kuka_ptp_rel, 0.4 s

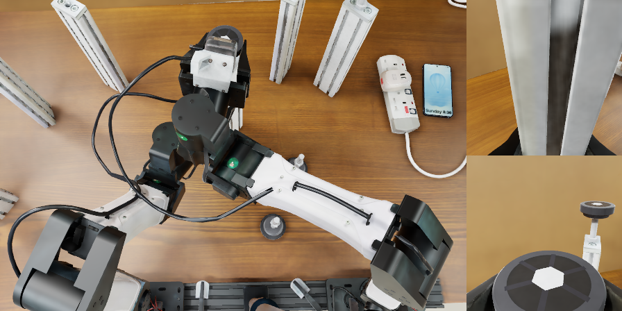R joints 56 103 82 22 70 1, 393 46 368, 97 -24 0, -24 -97 -2, 57. L joints -22 90 29 49 12 2, 382 51 177, 80 -57 -19, -58 -82 0, 30. Camera 28 32 911, 31 1 -95, -2 -100 -2

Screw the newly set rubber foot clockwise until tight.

R: PTP_REL {A1 0.49, A2 5.93, A3 7.70, A4 0.21, A5 7.31, A6 -1.72}
R: GRIP(94.1)
L: PTP_REL {A1 0.00, A2 0.00, A3 0.00, A4 0.01, A5 -0.11, A6 -0.12}
L: GRIP(14.2)
